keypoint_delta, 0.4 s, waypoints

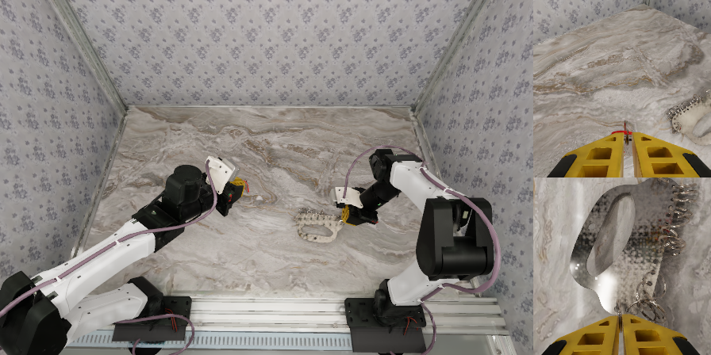R 222 796 353, -46 88 -13, 0 14 99, 2. L -71 667 397, 66 42 62, 71 -7 -70, 3. Camera 871, 0 85 53, 100 0 0

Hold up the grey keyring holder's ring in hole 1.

R484482484433453549438449540 L517499502495500505501499499
